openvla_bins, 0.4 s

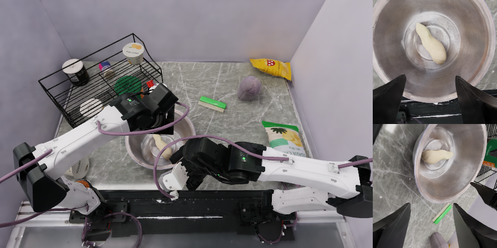R -1 108 680, -61 16 78, -49 -85 -21, 65. L -102 14 748, 2 -2 100, 100 5 -2, 74. Camera 861, 2 -51 -86

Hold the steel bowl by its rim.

129 132 134 129 129 122 191 128 128 128 128 127 129 218
